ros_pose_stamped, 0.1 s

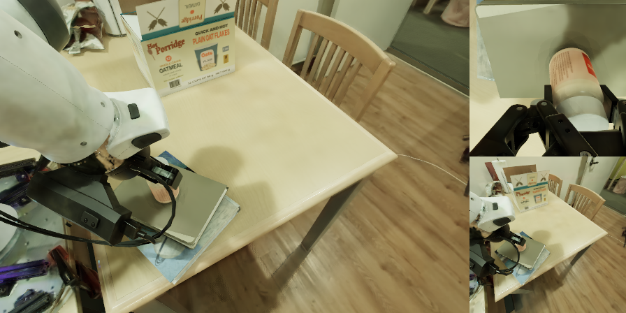R 366 -130 120, 28 19 -94, -58 82 0, 51. Camera 358 -422 508, 31 54 -78, 87 -50 0
pose: {position: {x: 0.3660, y: -0.1301, z: 0.1202}, orientation: {x: -0.299, y: 0.939, z: 0.051, w: 0.163}}
gripper: {position: 0.0514}

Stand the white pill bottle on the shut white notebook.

pose: {position: {x: 0.3649, y: -0.1263, z: 0.1140}, orientation: {x: -0.303, y: 0.937, z: 0.055, w: 0.165}}
gripper: {position: 0.0110}
